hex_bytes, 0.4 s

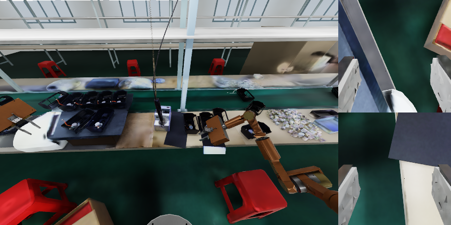R 201 584 393, -67 74 7, 4 -5 100, 34. L -720 454 350, 42 90 -10, -35 6 -93, 34. Base. Camera 741, 0 69 73, 100 0 0

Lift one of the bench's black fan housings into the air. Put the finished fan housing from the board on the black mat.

80080080080080080097E80080080080080080098D8F67A680D
